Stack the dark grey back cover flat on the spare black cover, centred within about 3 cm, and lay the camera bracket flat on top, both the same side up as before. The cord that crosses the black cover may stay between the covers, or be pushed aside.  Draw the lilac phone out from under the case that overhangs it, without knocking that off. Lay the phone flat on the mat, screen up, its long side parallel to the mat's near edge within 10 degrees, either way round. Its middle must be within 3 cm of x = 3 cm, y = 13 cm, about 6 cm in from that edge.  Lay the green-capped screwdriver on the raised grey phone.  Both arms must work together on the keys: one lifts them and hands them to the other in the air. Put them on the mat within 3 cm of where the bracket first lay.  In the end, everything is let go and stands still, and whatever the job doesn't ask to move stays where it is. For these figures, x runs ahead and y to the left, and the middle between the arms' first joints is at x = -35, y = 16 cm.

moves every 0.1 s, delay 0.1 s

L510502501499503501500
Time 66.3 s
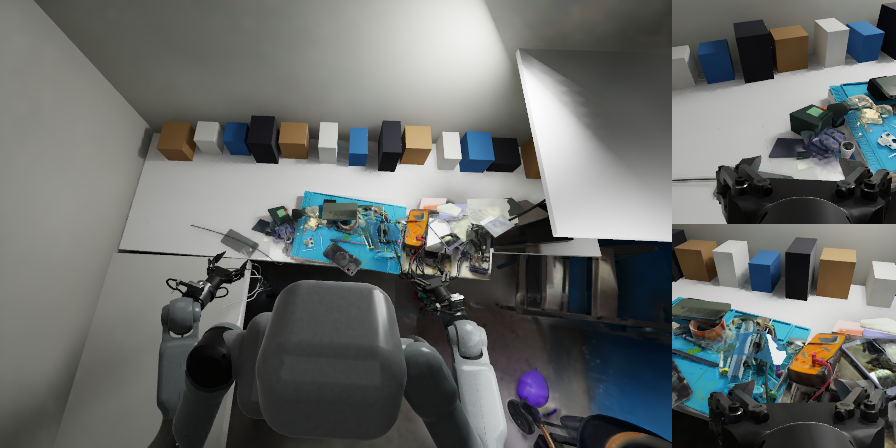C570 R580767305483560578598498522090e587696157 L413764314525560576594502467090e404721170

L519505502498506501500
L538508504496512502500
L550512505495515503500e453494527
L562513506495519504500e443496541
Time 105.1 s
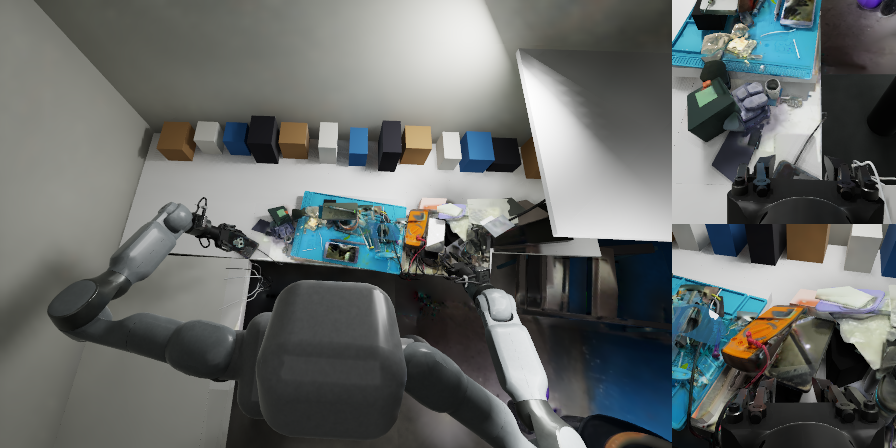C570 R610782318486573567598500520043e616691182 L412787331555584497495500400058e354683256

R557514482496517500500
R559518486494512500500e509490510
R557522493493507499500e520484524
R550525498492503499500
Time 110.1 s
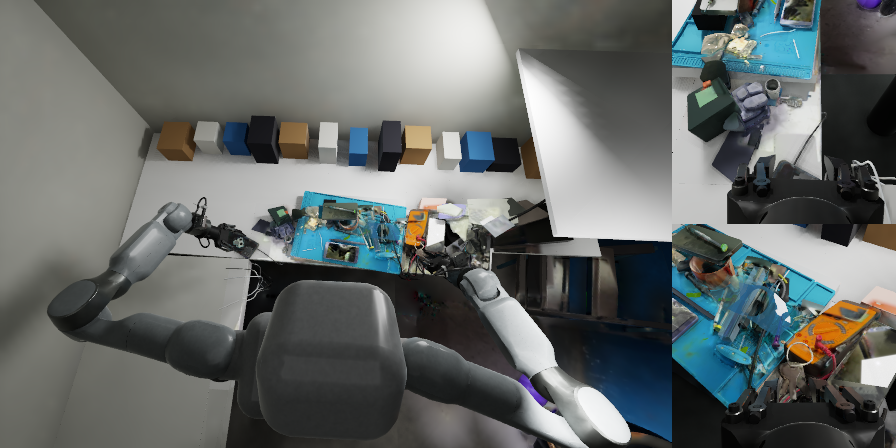C570 R581782318470583548586501551035e628676204 L412787331555584497495500400058e354683256

R428498514501476501490
R428499514502477500490
R427500513502478500490
R426500511501478501490
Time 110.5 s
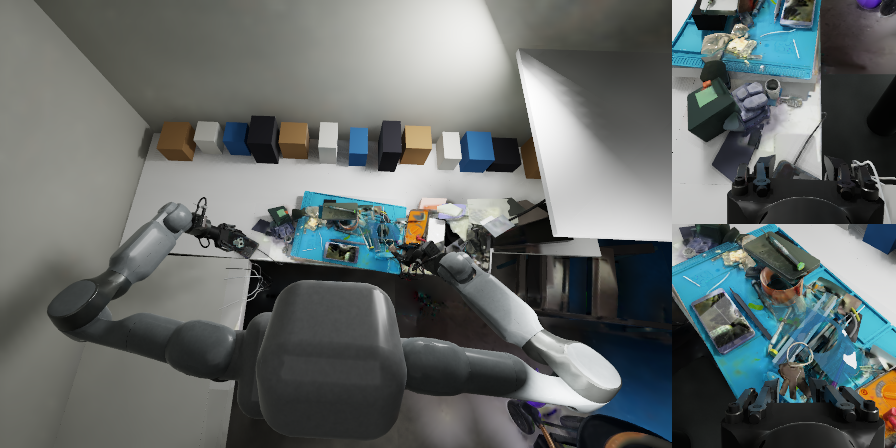C570 R555782323457582537566501575035e632678226 L412787331555584497495500400058e354683256

R431501510501475501490 L510499501500500500485
R437501510501473500490 L521497502500500500485
R437501514501477500490 L542495504500502499489
R433500515502482501490 L556493506500503498500
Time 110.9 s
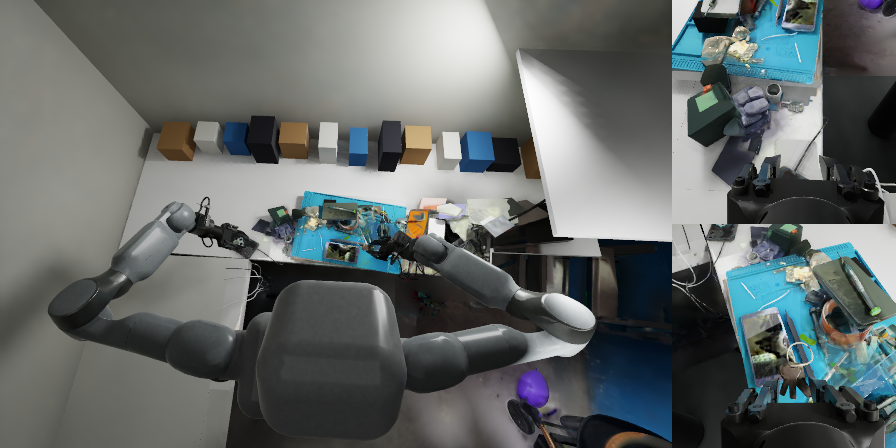C570 R530784326447582521539502592035e630680253 L416786331554584497496499400045e355683258

R428503512502486501490 L567492506500504498500
R427506510501489501490 L569491505500504498500
R426507509500490501490 L572493504500504498500e513519529
R426508510501491501490 L570496503501503498500e516523529
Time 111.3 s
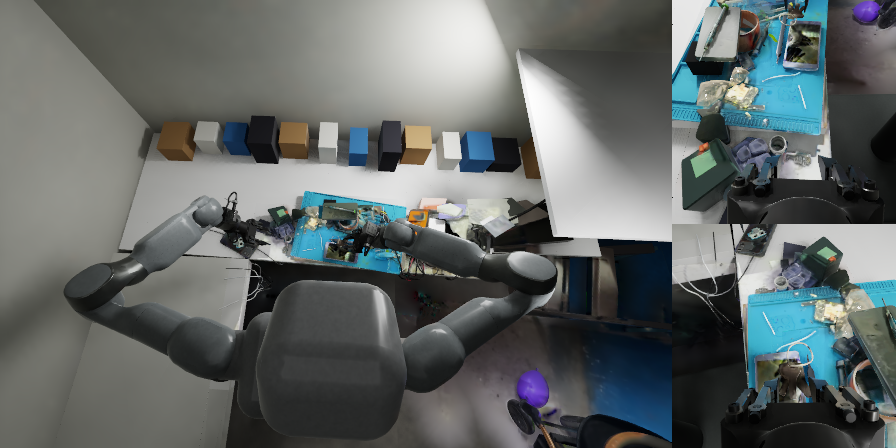C570 R502787331444582511522501598035e616683281 L445783334556583495492499400044e359687270

R434507509501491501490e451503554 L565501500
R442506506501491501490e453498546 L558505498
R462504507502493500490 L541505497
R474501505501495500490 L528504496
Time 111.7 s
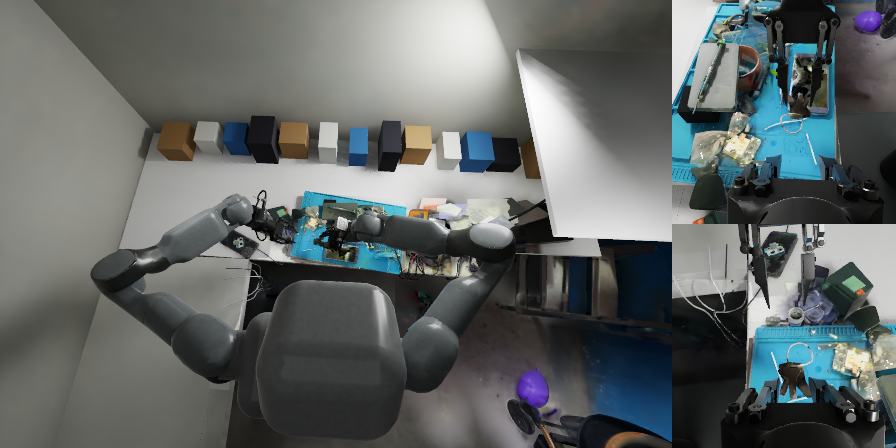C570 R483790333443582507513501599035e603686297 L466784335557582495490500400044e364693279

R487499503 L512503498
R493498501 L506502498e502507501
R497497501 Le501506499
R497497502 L501501499
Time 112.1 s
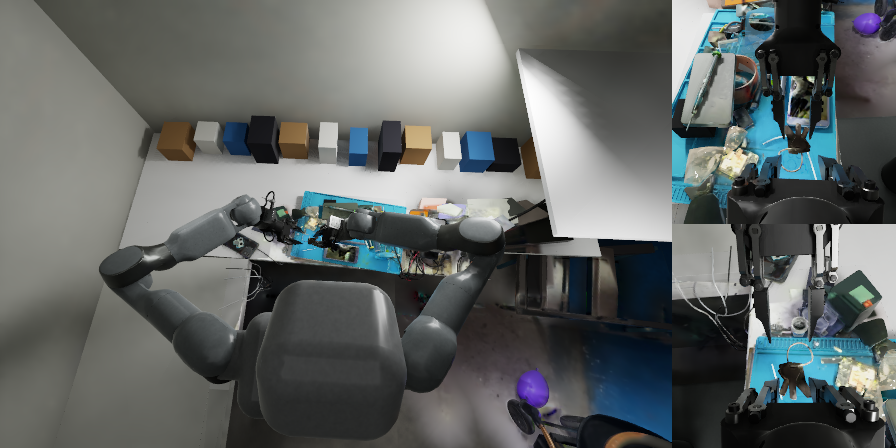C570 R479791334443582505510501599035e598686301 L470784334557582494490500401044e367695282

R497497502
R497497501
R498497501
R498498501
R499498500
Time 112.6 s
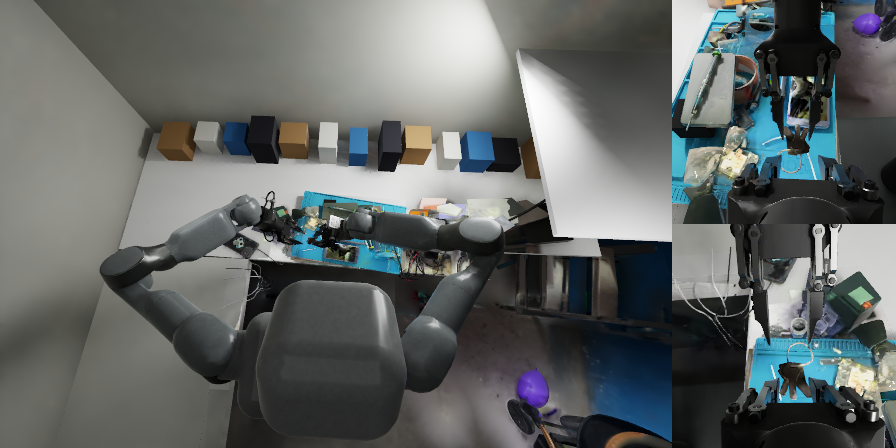C570 R478791334443582505510501599035e598686301 L470784334557582494490500400044e367696282

R499499500
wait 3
L504507500
L508513500
L511517498
L511517499
L509514499
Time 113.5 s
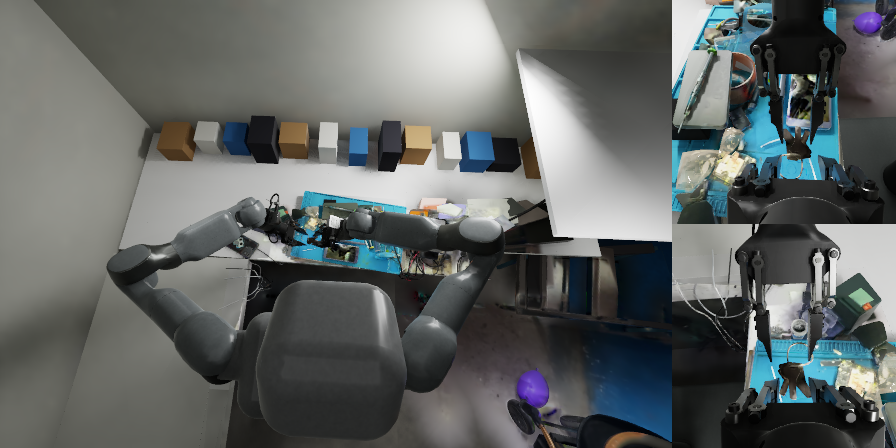C570 R478791334443582505510501600035e598686301 L474789334557582494490500400044e369698284

L507512499
L504507500
L502502500
L500500501500499500460
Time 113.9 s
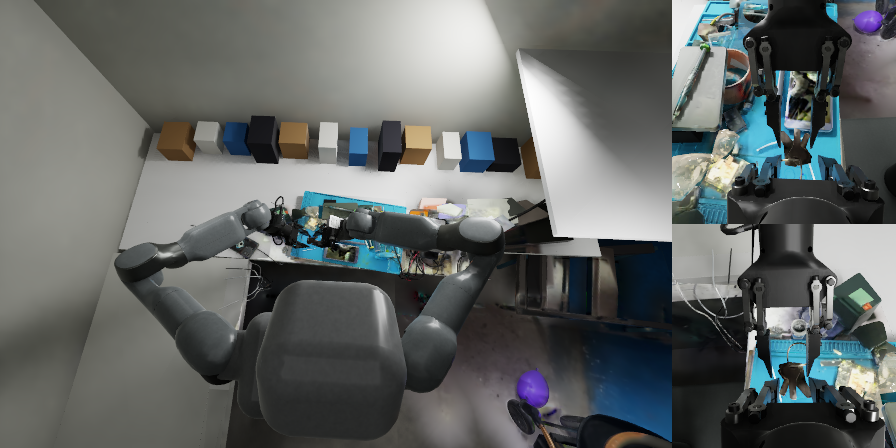C570 R478791334443582505510501600035e598686301 L476793333557582494490500401044e371701285

L500499501500499500460
L500499499500500500468
L500499499500500500469
L500499499500500500469
L500499499500500500469
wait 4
R501500501500500500514
R501500501500500500512
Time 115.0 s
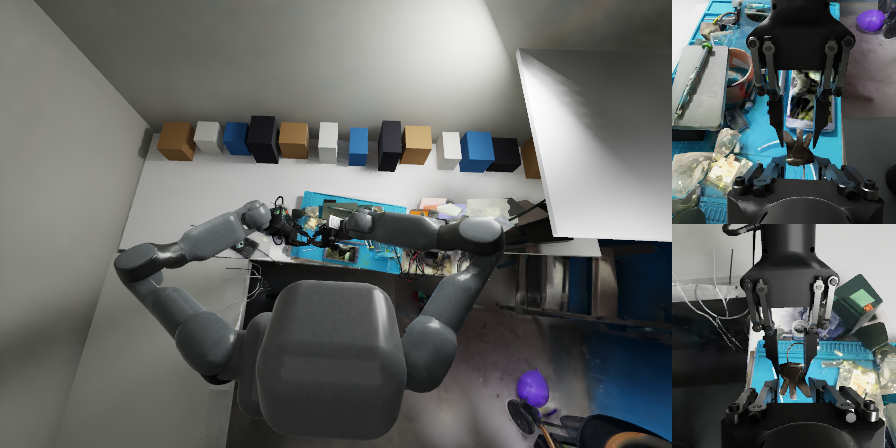C570 R478790334443582505510501600035e598686301 L476793334557582495491500400032e371701285

R501500501500500500510
hold
hold
hold
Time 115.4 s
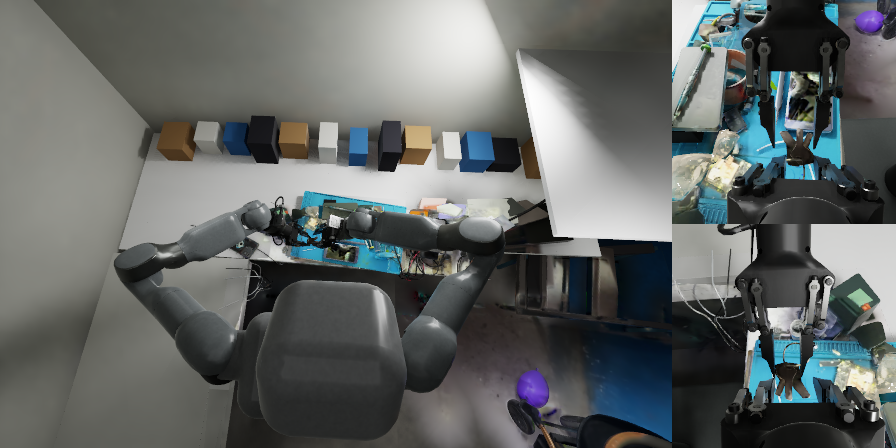C570 R478790334443582505510501600045e598685301 L476793333557582494491500400032e371701285

hold
R506492498
R512484498
R523479497 L493510503500498500490
R529479496e522474483 L487520504500495500490
R541483493e529473474 L486525503499495500490
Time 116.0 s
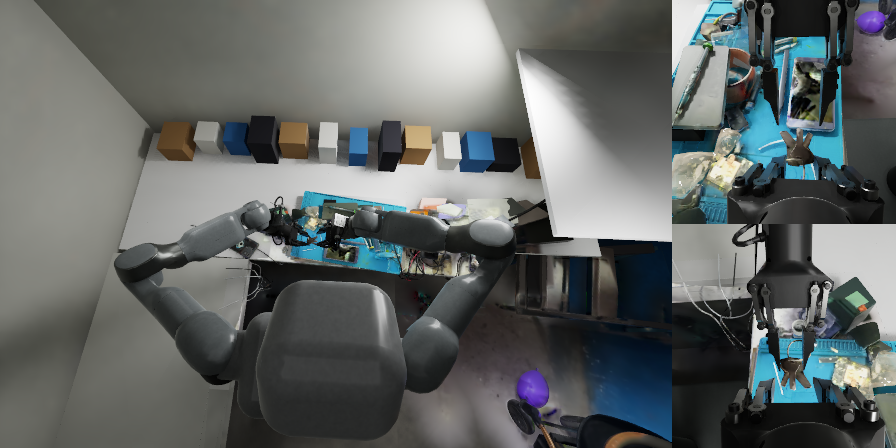C570 R483784333442581505509501600045e604681296 L475795334557582496492500400032e371701285

R550484490 L491523500
R559485488 L496519501
R562484488 L498518500
R556485490 L499511500
